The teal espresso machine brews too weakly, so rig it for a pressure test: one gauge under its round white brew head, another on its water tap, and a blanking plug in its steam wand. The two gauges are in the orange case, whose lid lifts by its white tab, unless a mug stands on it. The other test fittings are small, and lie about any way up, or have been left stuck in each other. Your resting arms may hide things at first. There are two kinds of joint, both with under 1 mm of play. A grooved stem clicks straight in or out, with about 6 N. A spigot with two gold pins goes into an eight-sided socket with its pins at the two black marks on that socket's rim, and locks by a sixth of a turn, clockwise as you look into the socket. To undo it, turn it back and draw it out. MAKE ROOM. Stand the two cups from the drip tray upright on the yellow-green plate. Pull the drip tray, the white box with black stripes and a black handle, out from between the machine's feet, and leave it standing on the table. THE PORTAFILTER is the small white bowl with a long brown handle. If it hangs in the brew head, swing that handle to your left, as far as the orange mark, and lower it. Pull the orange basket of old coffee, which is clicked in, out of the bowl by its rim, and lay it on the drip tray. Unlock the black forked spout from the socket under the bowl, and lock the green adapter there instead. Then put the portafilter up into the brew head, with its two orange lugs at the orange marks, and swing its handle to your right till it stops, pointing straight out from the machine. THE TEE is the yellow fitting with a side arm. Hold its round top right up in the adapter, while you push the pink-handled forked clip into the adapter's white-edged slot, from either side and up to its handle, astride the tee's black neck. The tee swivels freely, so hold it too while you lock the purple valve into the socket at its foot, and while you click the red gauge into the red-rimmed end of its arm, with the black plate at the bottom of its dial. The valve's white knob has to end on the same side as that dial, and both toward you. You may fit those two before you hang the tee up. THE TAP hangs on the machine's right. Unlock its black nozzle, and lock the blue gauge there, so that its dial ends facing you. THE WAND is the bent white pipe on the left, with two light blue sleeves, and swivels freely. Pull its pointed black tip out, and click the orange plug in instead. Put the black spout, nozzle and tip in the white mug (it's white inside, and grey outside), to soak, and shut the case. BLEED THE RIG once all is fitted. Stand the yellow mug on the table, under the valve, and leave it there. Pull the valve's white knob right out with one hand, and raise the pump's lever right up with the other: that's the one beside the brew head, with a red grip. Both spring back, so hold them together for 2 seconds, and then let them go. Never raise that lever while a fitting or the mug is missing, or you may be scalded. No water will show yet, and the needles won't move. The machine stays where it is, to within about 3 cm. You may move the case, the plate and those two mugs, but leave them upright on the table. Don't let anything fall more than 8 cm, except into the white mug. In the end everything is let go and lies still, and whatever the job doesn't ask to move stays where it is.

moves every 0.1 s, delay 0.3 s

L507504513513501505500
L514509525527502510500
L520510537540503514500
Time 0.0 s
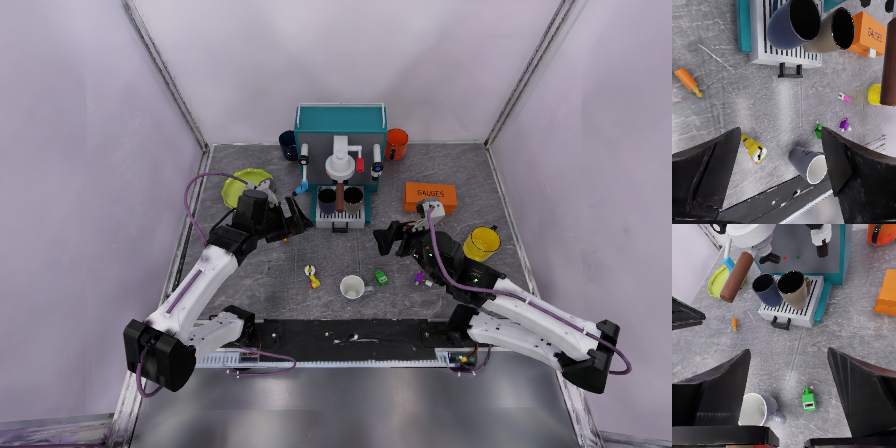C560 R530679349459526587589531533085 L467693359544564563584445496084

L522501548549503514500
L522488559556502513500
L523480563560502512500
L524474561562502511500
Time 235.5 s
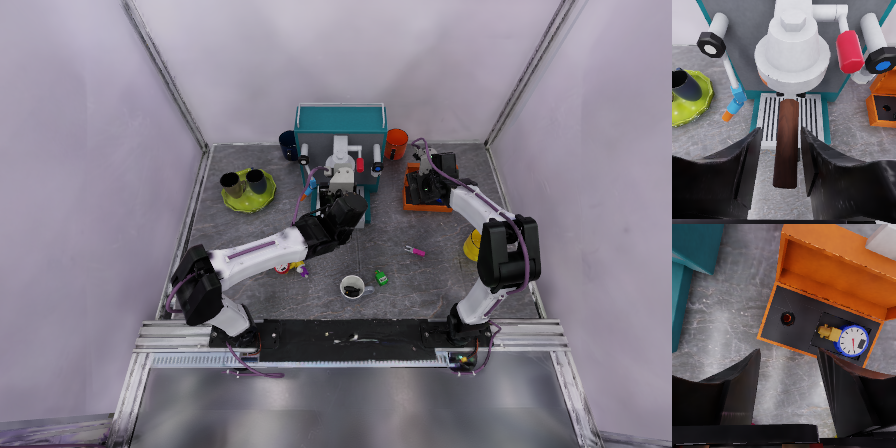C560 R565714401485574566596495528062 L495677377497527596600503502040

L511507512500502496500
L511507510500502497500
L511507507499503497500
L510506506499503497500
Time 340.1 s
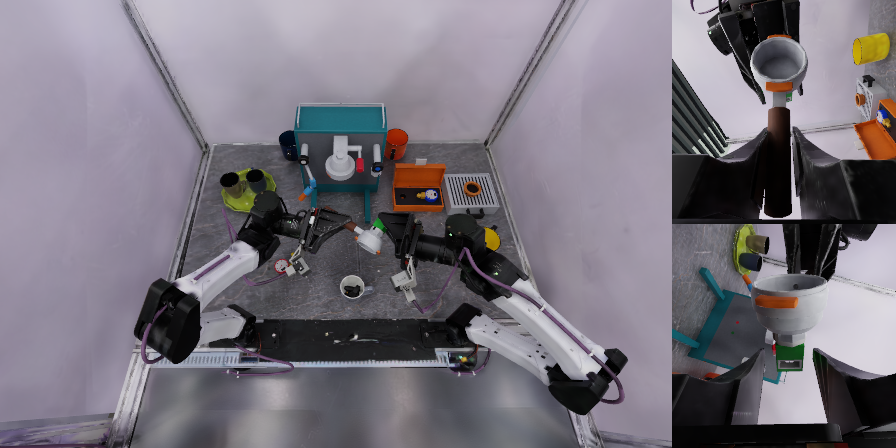C560 R521660342411527537469405495052 L503661343597499474507597524022

R501501500500500499460
R501501500500500499460
R501501499500500499475
R501501499500500499475
R501501499500500499475
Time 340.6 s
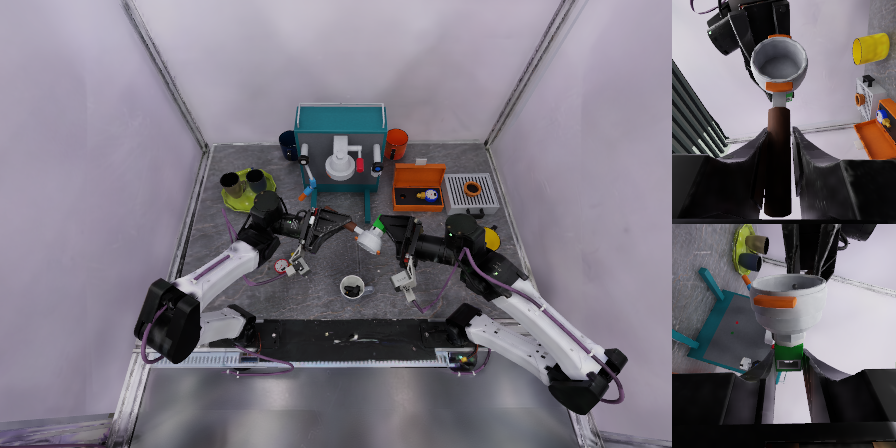C560 R521659342411527537469405495026 L503661343597500474507597524022

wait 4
R500501499497501495490
R500500499494502491490
R501500499491504487490
R501500500490505485490
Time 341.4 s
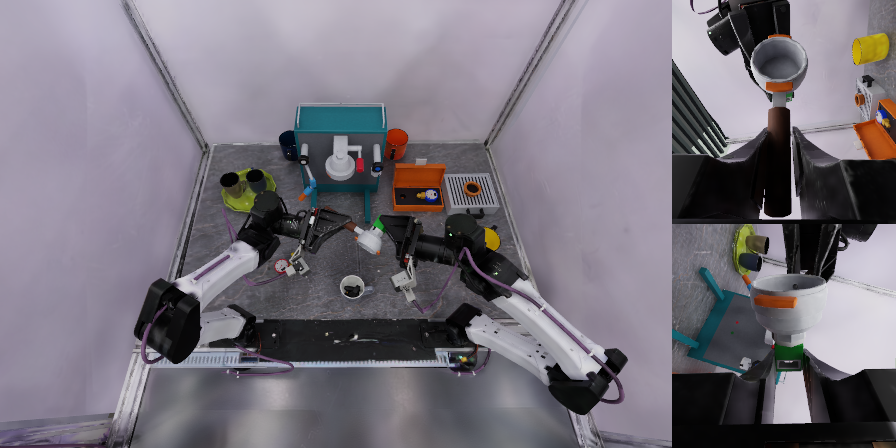C560 R521660342411527537469405495026 L503661343597500474507597524022

R502500500491505485490
R503500499491505485490
R503500499491505485490
R503499499490506485490
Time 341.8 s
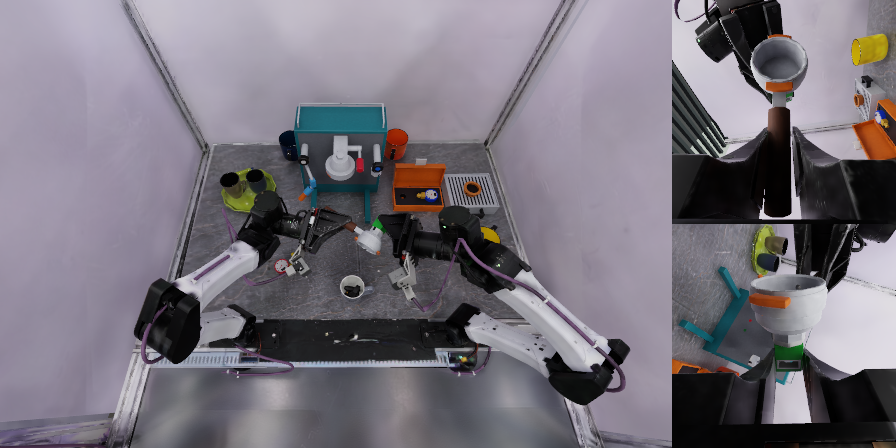C560 R521660343416541536458409504026 L503661343597500474507597523022

R504499498490506485490
R504499498490506485490
R504500498490506486490
R503502498489506485490
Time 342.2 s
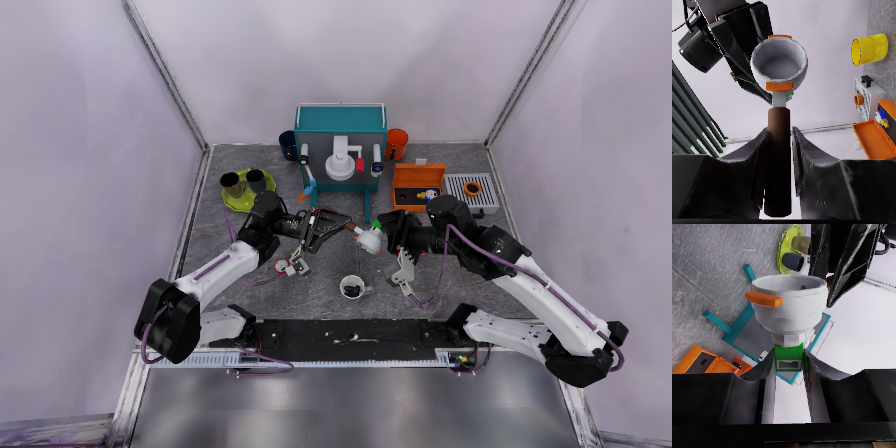C560 R521660343427559534442420515026 L503661343597500474507597523022

R503501498492505490490
R503501498495504494490
R503502498497503498490
R503502498498503499490
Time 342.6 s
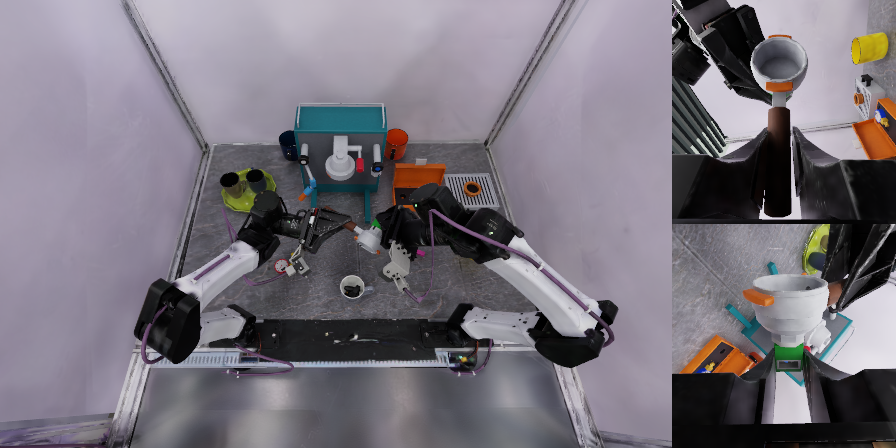C560 R521660343437571531433430524026 L503661343597500474506597523022

R503502498498503499490
R503502498498503499490
R502502498498502499490
R502502499498502499490
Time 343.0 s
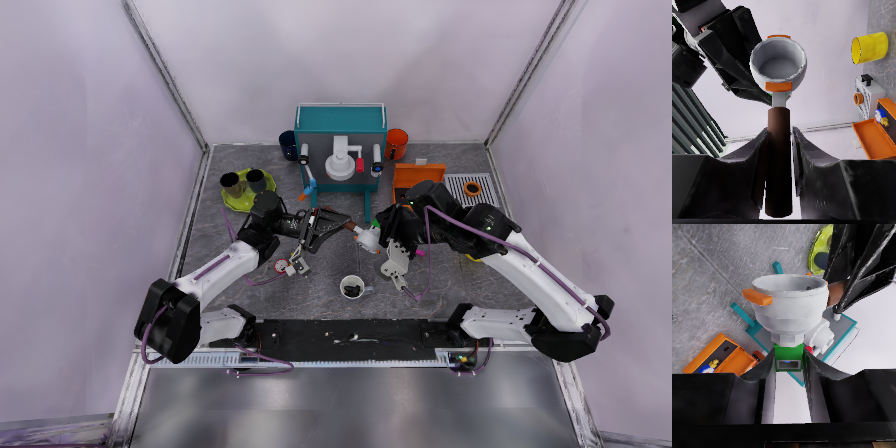C560 R521660343439573530431432525026 L502661343597500474506597523022

R502502499
R502502499
R502502499
R502502500
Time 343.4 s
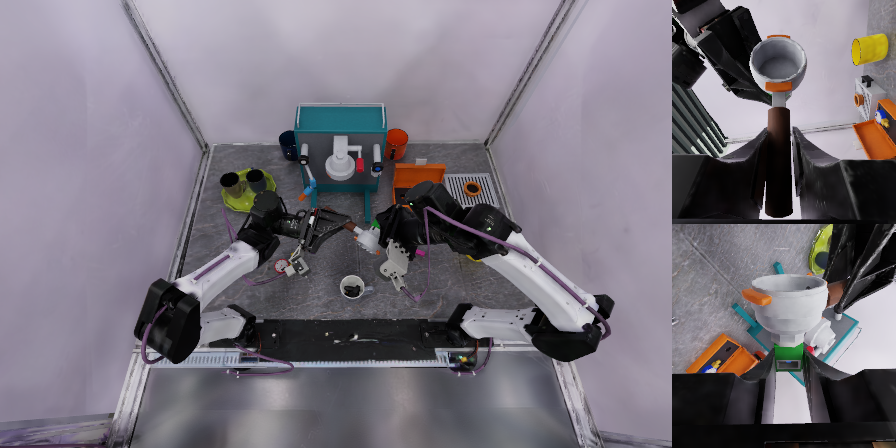C560 R521660342439573530432432527026 L502661343596500474507597523022

R502502500
R502503500
R502502500
R502503500
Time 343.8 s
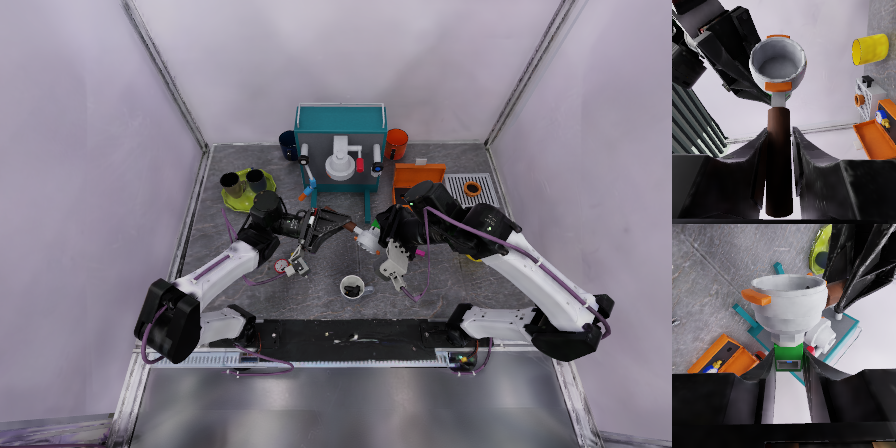C560 R521660342439573530432432527026 L502661343596500474507597523022

R501502500
R501502500
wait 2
R501501500500500499520
R501501500500500499520
R500501500500500499519
R496496502
R495495502502499503500
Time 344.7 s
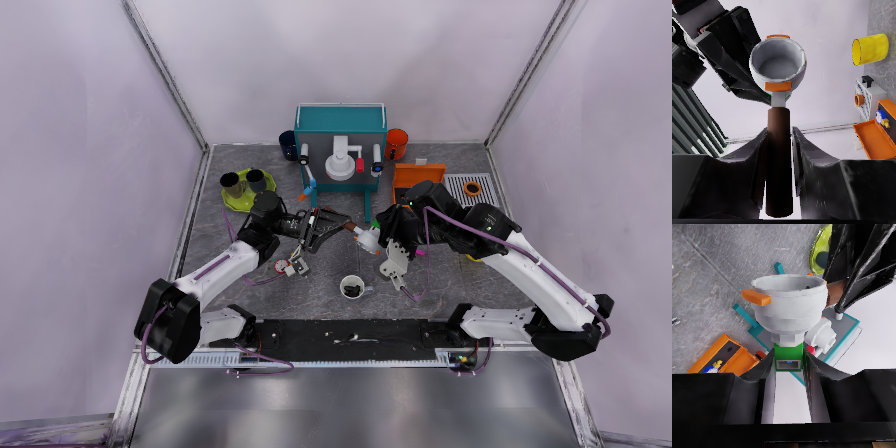C560 R522661342440574530431433528035 L502661343597500474507597523022

R495495501502499503500
R495495501502499503500
R495495501502499503500
R495495501502499503500
R495495501502499503500
R495495501502499503500
R496496501
R497497500
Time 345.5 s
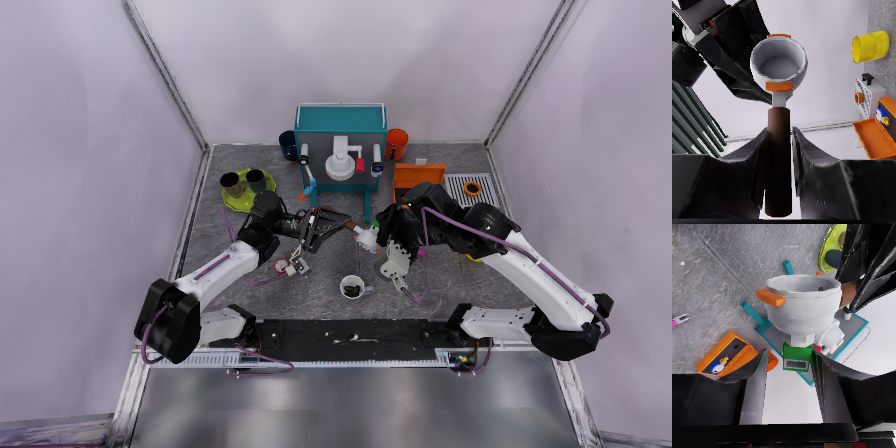C560 R523662342442576530430435530045 L503661343597500475507597524022

R498498499
R499498499
hold
hold
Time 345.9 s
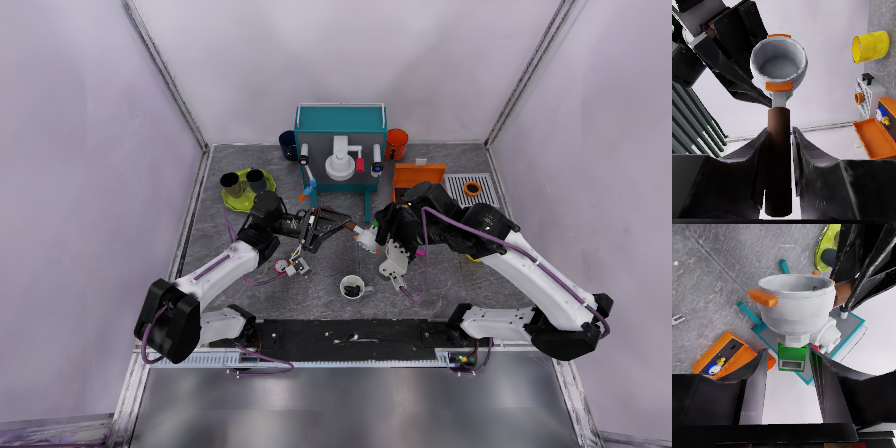C560 R522661343441575531431434529045 L503661343597500475507597524022

hold
hold
R507493496
R514485493
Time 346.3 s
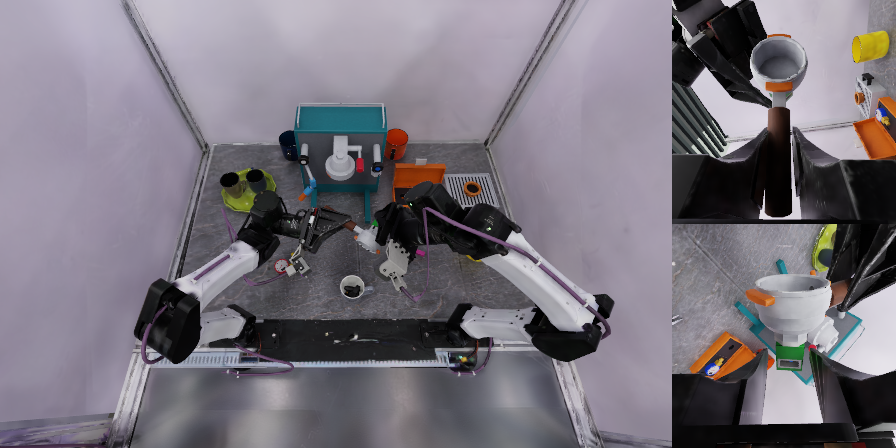C560 R522660343440574531432433528045 L503661343597500475507597524022

R519481493499500500500 L500506503497499500490
R522478494499501501500 L500512506494498501490
R519492504498503504500 L501531518484494504490
R513507511496505506500 L501547530475490507490
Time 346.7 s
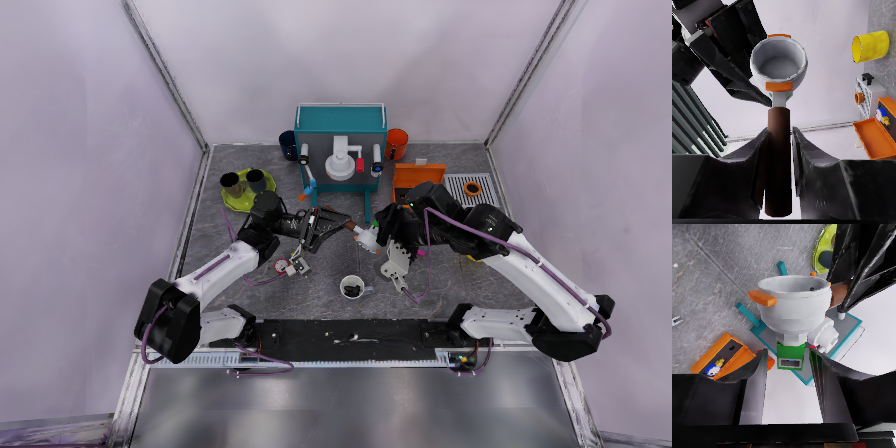C560 R522659342440574530432433528045 L502661343597500475507597524022

R507519519495505509500 L498556539466486509490
R501523524494505512500 L493555545461482510490
R496519529495504515500 L489545544459480509490
R493514531497504518500 L487537542458479507490
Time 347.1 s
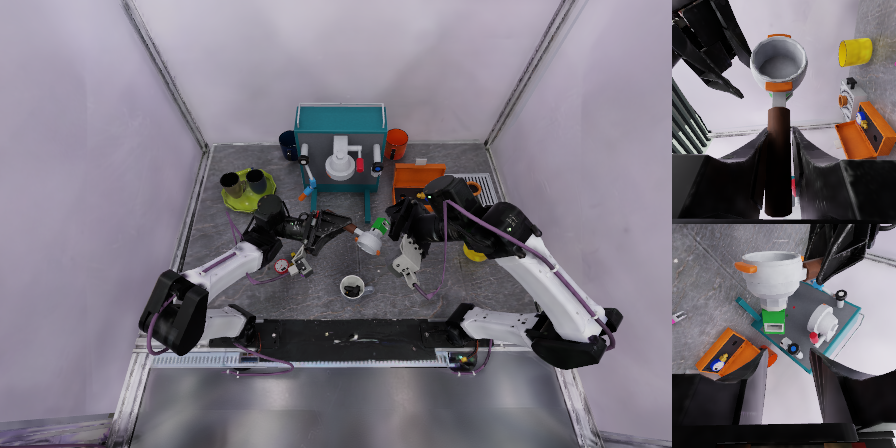C560 R528657343438571532436430532045 L503671347598501478502600510022

R490512532498503519500 L485532539456478506490
R489511532498502520500 L484530537455478505490
R489510534497502521500 L483526535454477504490
R488511535497502521500 L483524534452477503490
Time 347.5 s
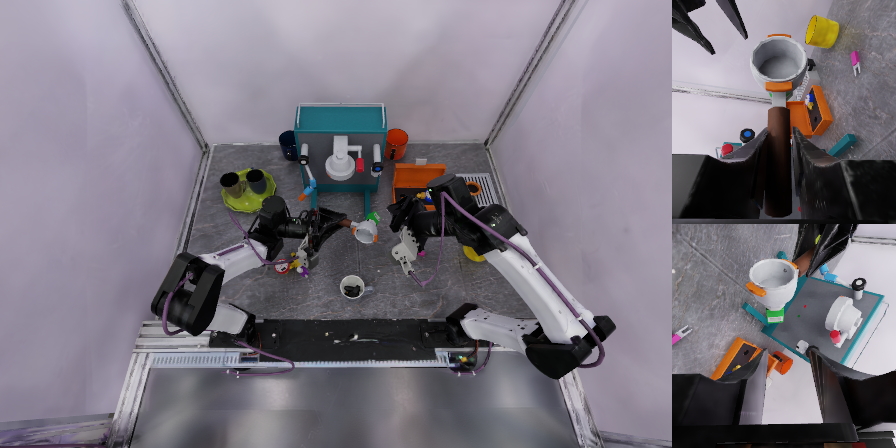C560 R530667351433567531447427542045 L500685359600506495493596471022

R487514537496501520500 L484518535452476502490
R486515538496500520500 L484512535453475501490
R487514541496500521500 L482508535453474499490
R487514542496499521500 L480506534453473498490
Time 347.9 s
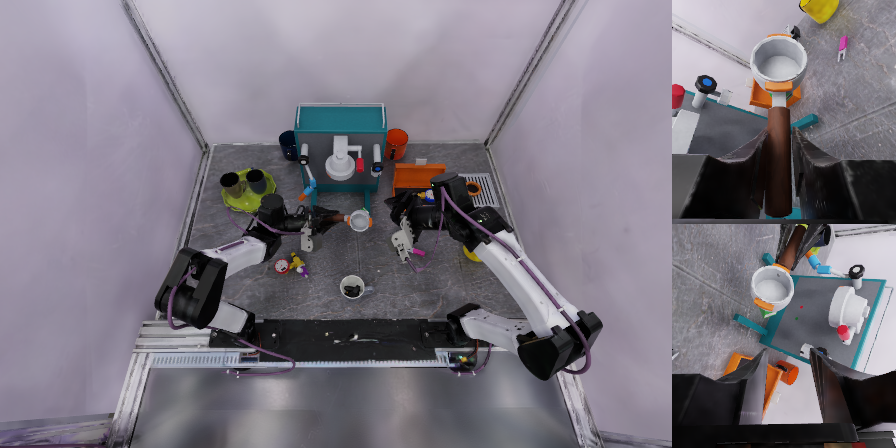C560 R528673360423556532462420547045 L496694367598512513499576435022

R487514543496498521500 L476501535453472497490
R486514544496496521500 L473495535453472496490
R488511539497496519500 L473487532458474496490
R489508534498495517500 L474483528463477496490
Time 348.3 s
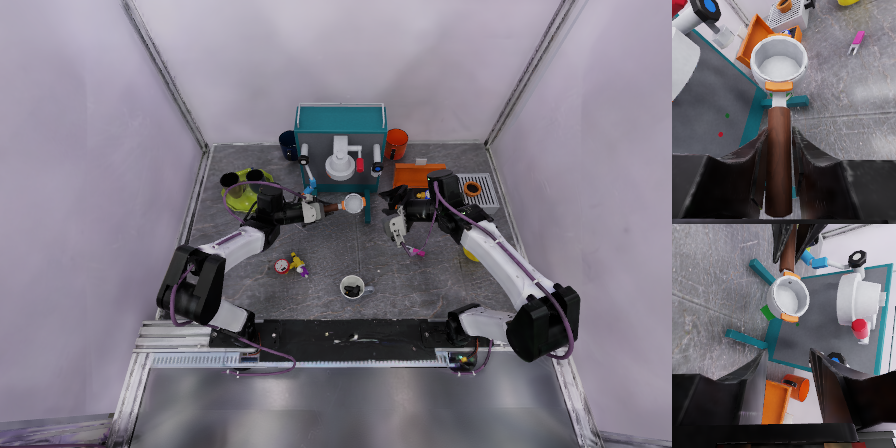C560 R525682371416544530476418553045 L491696377593521529518544412022

R493500520499496512500 L486484517474485497490
R496495511500497508500 L496486509482491498490
R499494504500498505500 L501493502489496499490
R501495503 L502496501493498499490
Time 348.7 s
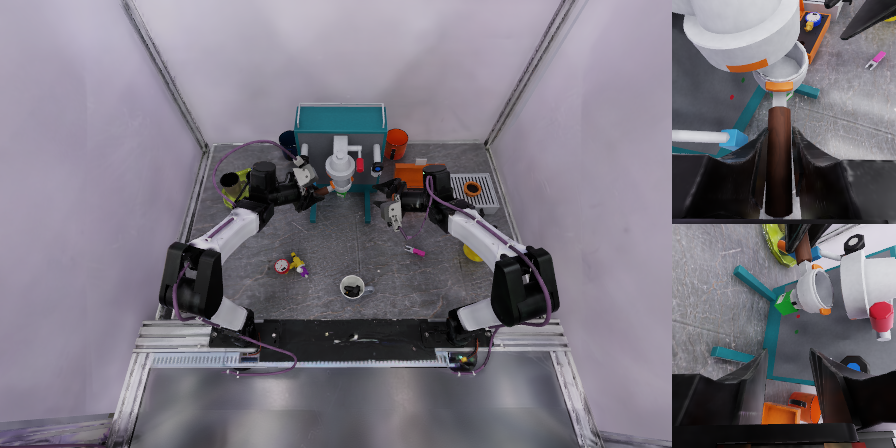C560 R521688384408530526489418556045 L483689388585531543543509410022

R502499503 L501496502496499499490
R503501503 L501494503
R503502503 L501492504
R502502503 L502490504
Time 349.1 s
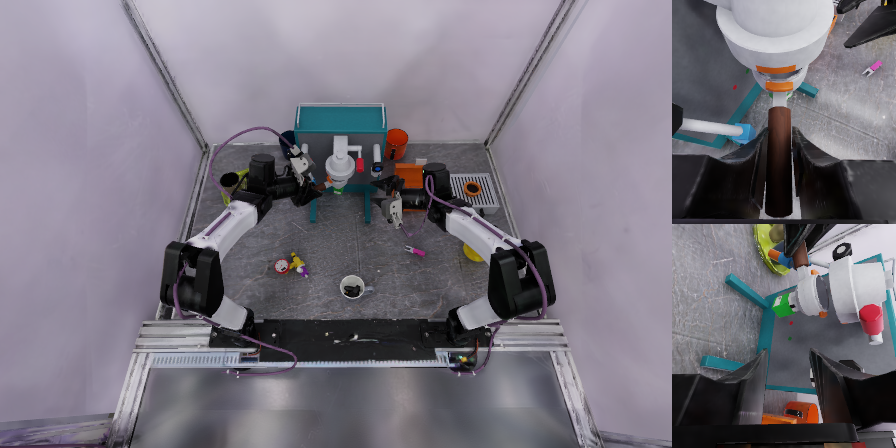C560 R520686384407526524491417554045 L482689388583535544546501411022

R501502502 L502490504
L502494502
hold
R500497501
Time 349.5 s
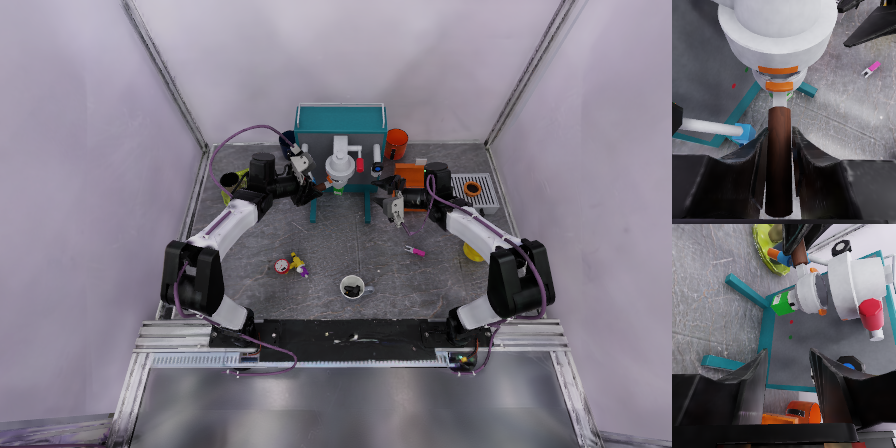C560 R521687384407526524492418556045 L482688389583535544547499412022

R500498501
R500498501
R500498501
R500498501
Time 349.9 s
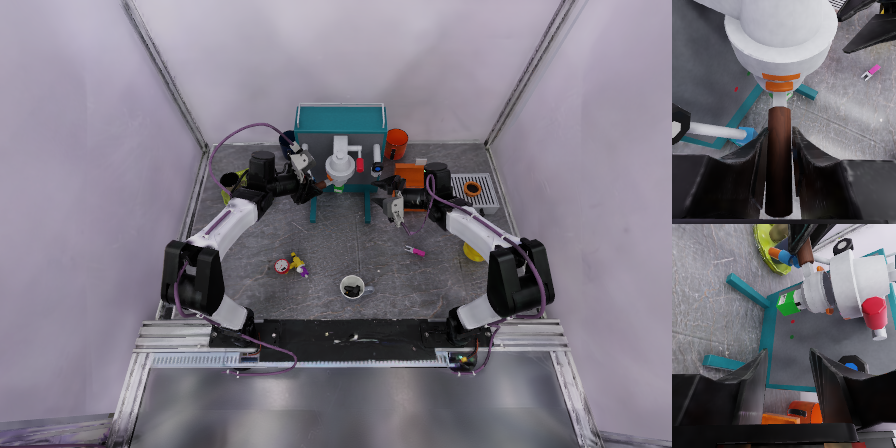C560 R521687384407526524492418556045 L482688389583535544547499412022

R500498500
hold
hold
hold
L503496500
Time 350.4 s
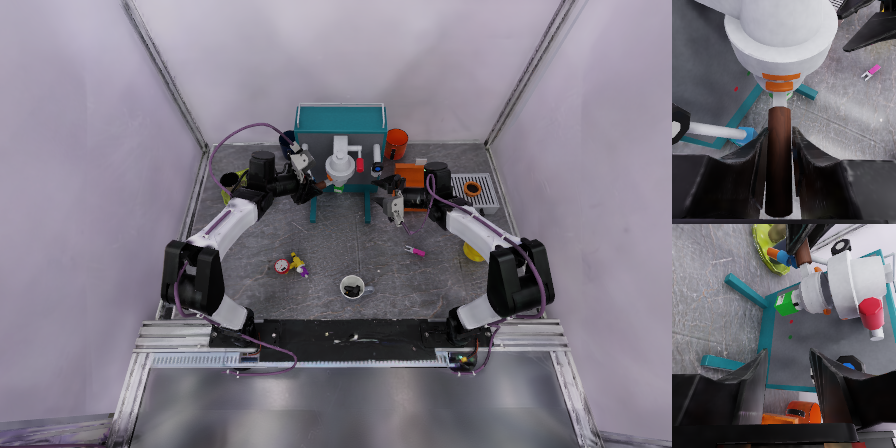C560 R521687385406526524492417556045 L482688389583535544547499412022

L505493500500501501490
L504493501
L504495500
L502497499
L501497498
L501497499
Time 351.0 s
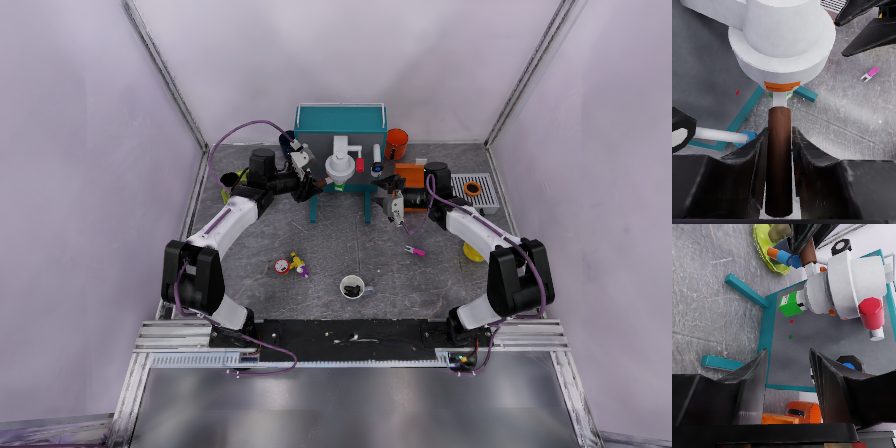C560 R521687385407526524492418556045 L483686390583534544547500412022

L501497499
hold
hold
hold
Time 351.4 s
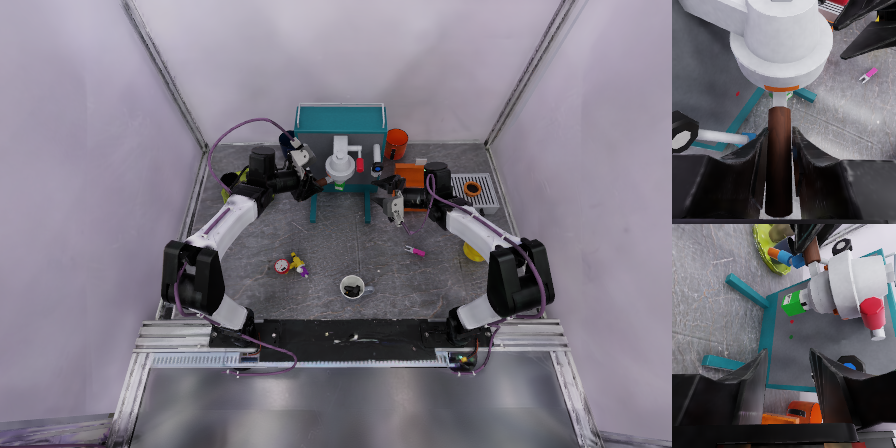C560 R521687385407526524492418556045 L483685390583535543546499411022

hold
hold
hold
L500498501
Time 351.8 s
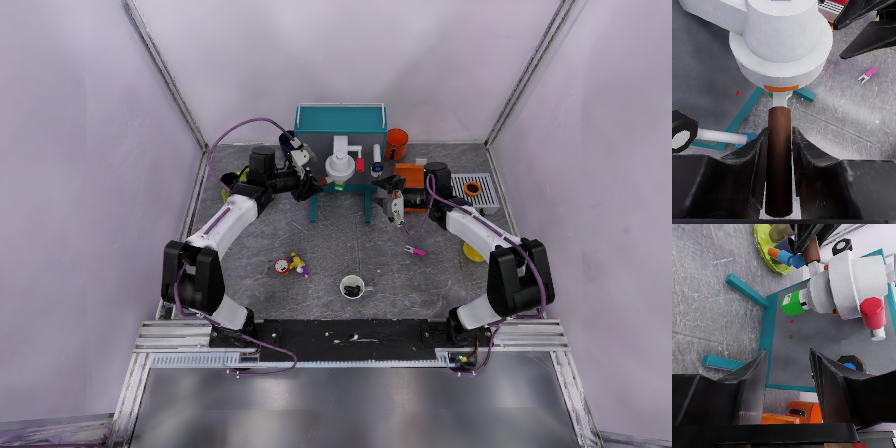C560 R521687385407526524492418556045 L483685390583535543546499411022

L500498501
L500498502
L499499501
hold
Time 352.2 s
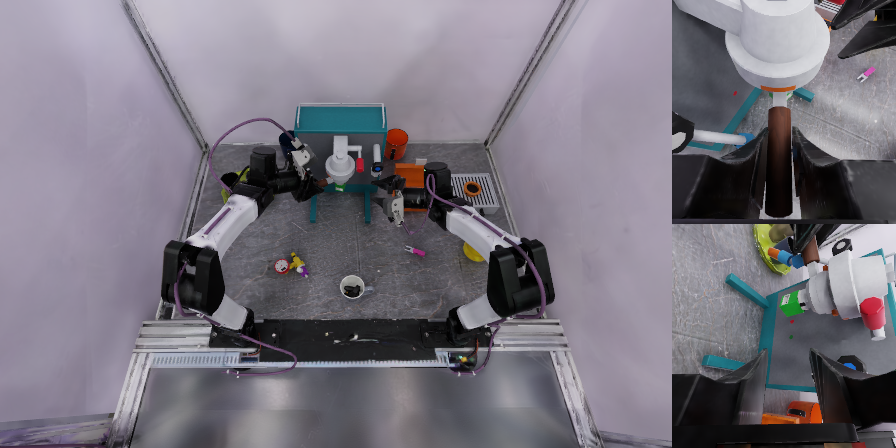C560 R521687385407526524492418556045 L484685389583536542546498411022

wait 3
L500498500
L500496500
L500494500
L500492500
L500492500
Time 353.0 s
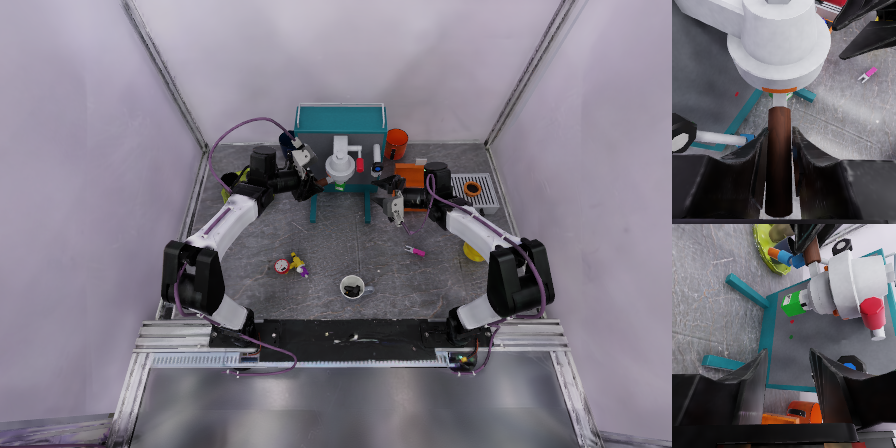C560 R521687385407526524492418556045 L484685390583536543546499411022

L500493499
L500493499
L500492499
L500493499
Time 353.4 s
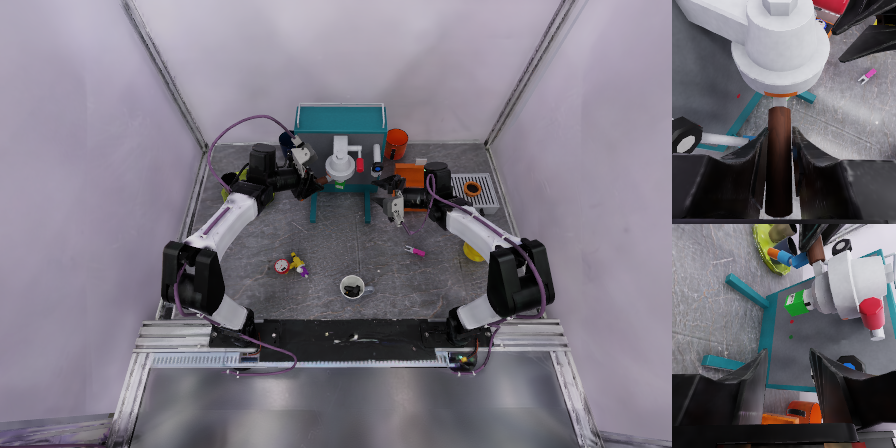C560 R521687385407526524492418556045 L484683390583536543546499411022

L501494499
L501495500
L501495500
L501495500
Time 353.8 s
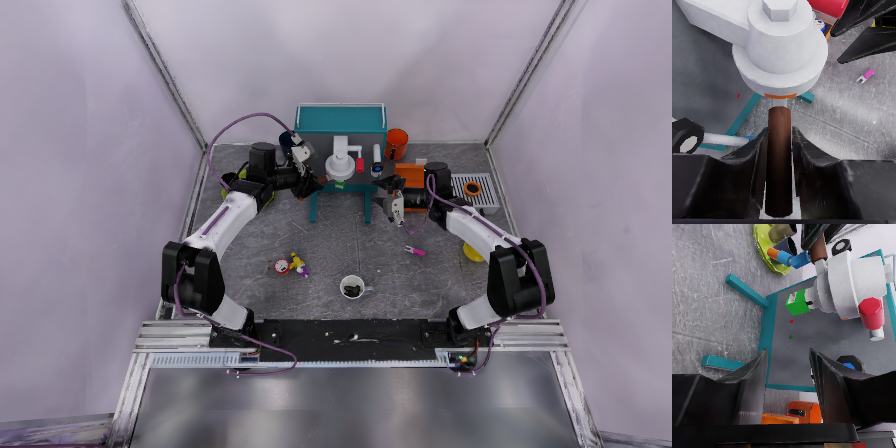C560 R521687385407526524492418556045 L484682390583536543546499411022

L501495500
L500496500
L500496500
L500496500
L500496500
L500496500
L500497500
L500497500
L500498500
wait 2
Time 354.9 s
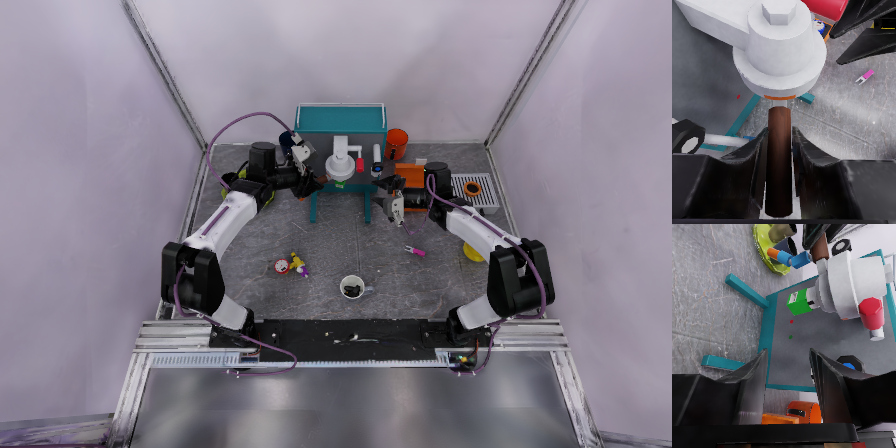C560 R521687385407526524492418556045 L484681390583536543546499411022

hold
L502500498501494500490
L503501496502489501490
L504501494502485501490
L504501494502483500490
L505502495501483499490
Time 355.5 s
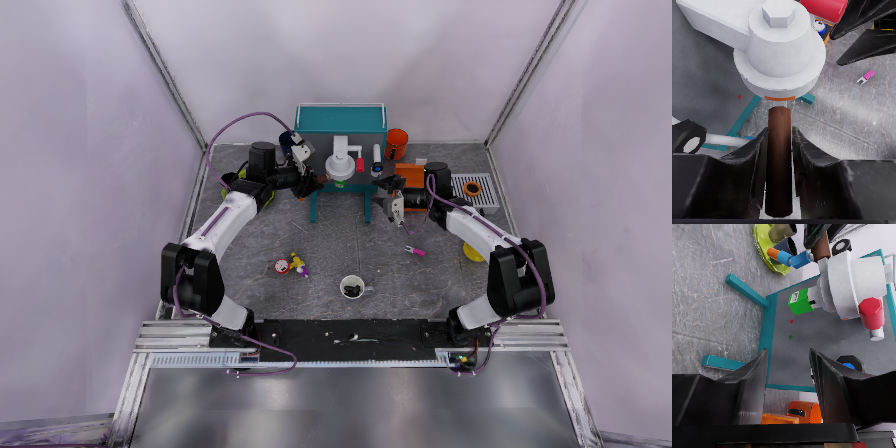C560 R521687385407526524492418556045 L484681389582537545548500412022

L506502494500482498490
L504501496500487498490
L502501498499491498490
L501501500499496498490
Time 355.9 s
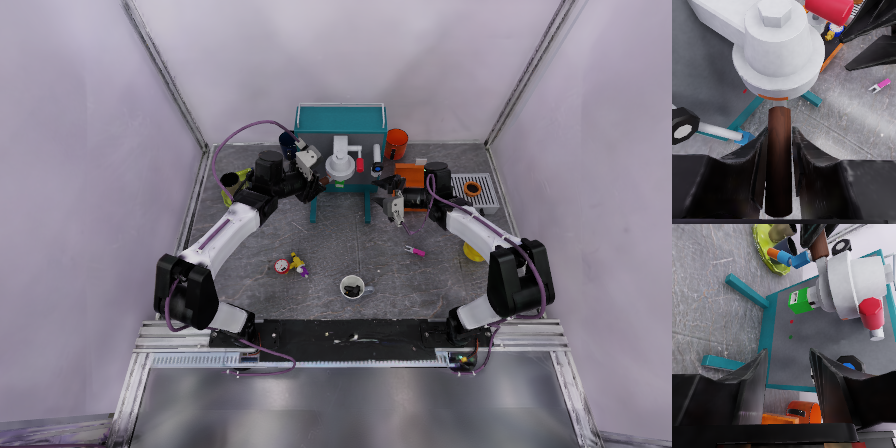C560 R521687385407526524492418556045 L485681387573537557561503421022

L501502500500497498490
hold
hold
hold
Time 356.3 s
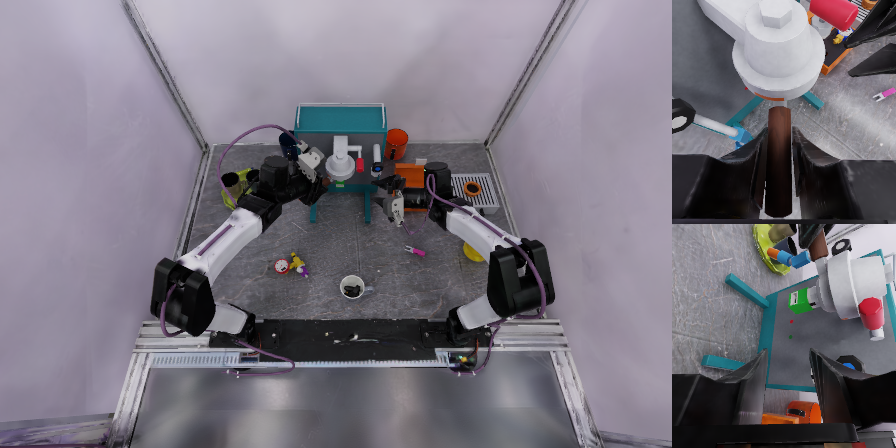C560 R521687385407526524492418556045 L486681386568538563567503426022

hold
hold
hold
hold
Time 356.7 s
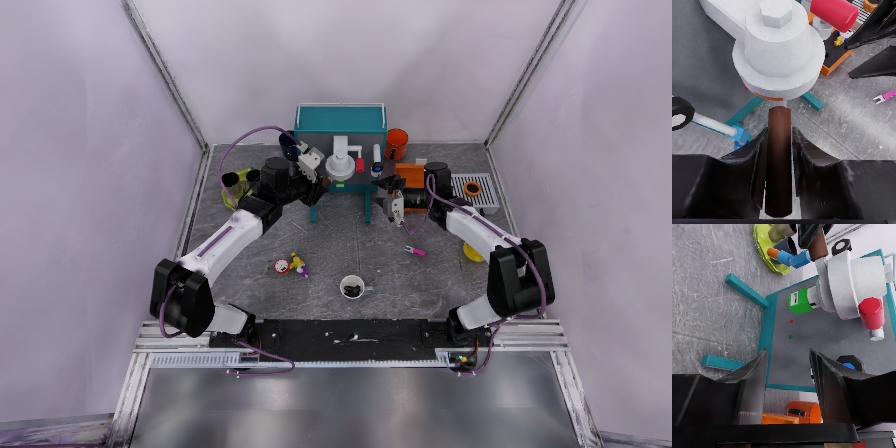C560 R521687385407526524492418556045 L486681386568537564568502427022

hold
hold
L504501497500489499490
L509502492501477499490
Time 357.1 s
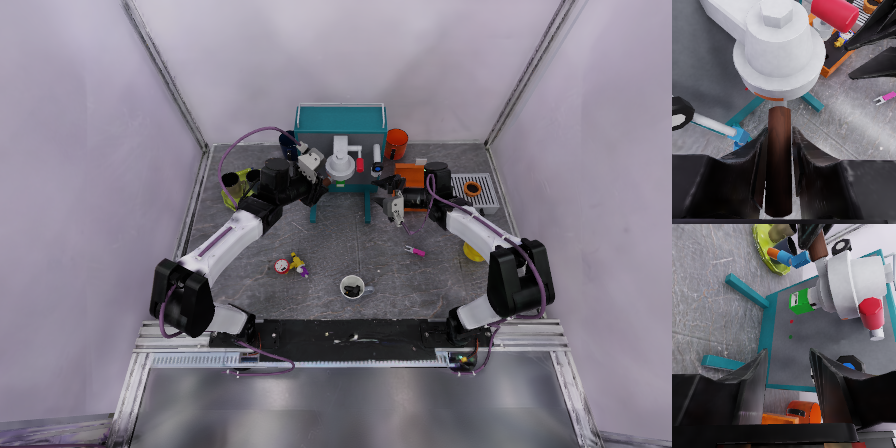C560 R521687385407526524492418556045 L486681386568536564568502427022

L511501491501472499490
L511501494500471499490
L510502496499474498490
L510502497499474498490
L511502499499475499490
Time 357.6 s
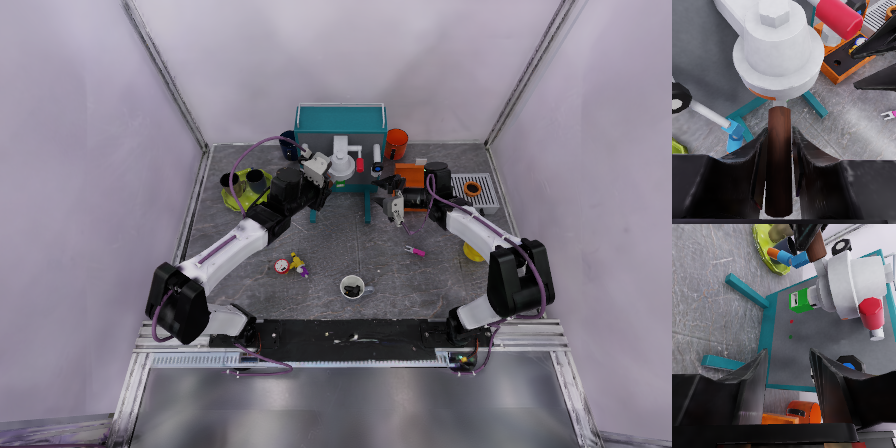C560 R521687385407526524492418556045 L489681384551535579583504444022

L511501500499474500490
L511501501498474500490
L511501501498473501490
L511501502498473500490
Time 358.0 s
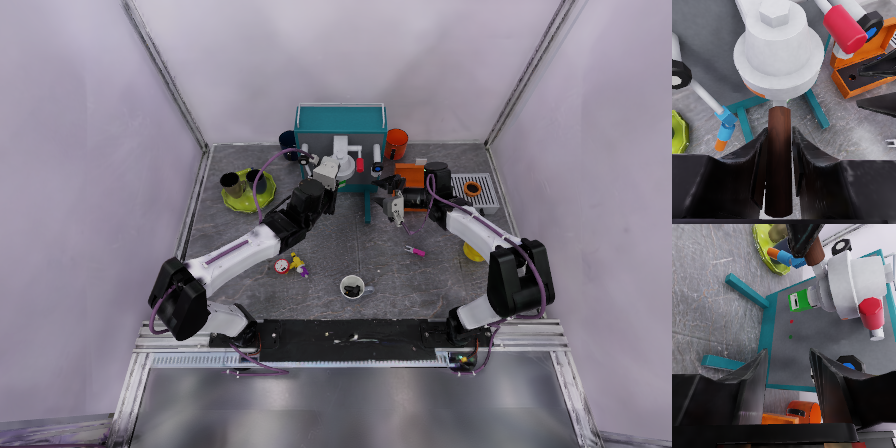C560 R521687385407526524492418556045 L492681382531533589594503466022

L511501503499473500490
L507501504499481500490
L503501505499488500490
L500501505499494500490
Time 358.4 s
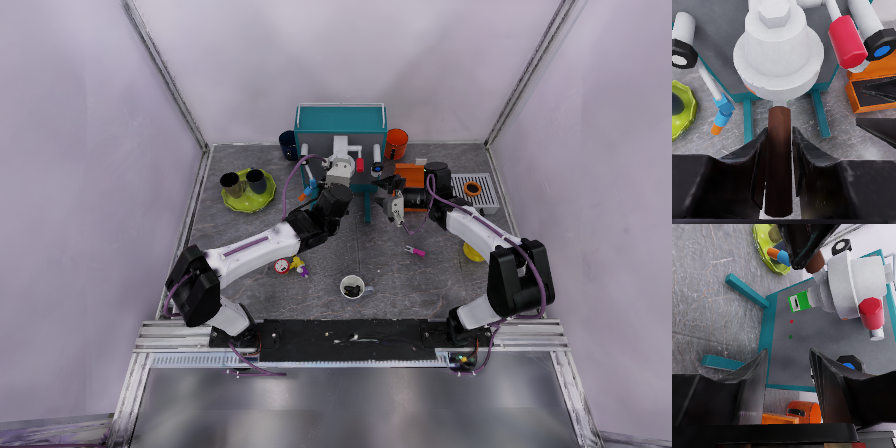C560 R521687385407526524492418556045 L496681381511534594599504487022

L500501505499497500490
L500501504499497502490
L500501504499497502490
L500501504499498502490
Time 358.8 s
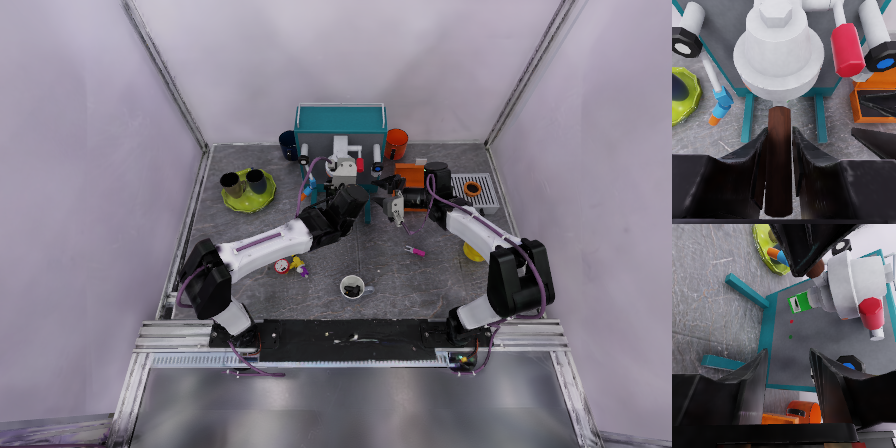C560 R521687385407526524492418556045 L498681381502534594600502497022

L500501504
L501501503
L502501503
L502501503500500501524
